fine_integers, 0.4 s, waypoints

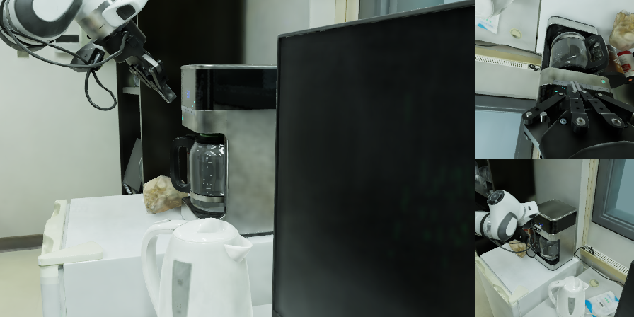R 692 31 301, 66 2 -75, -6 100 -2, 1. Camera 342 -878 344, 48 86 -18, 87 -49 0
69187,3109,30102,-789,24219,42,52

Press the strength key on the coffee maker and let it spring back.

66848,3757,30042,-632,24373,127,34
